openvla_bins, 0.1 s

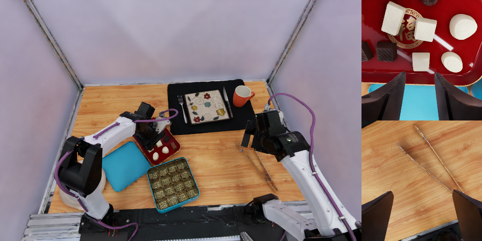R 304 95 767, 20 -3 98, 95 24 -19, 84. L -148 112 909, 24 36 90, 63 65 -43, 40. Camera 874, 1 -55 -83

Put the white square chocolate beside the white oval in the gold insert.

128 128 128 128 128 128 255 130 128 134 131 128 124 119
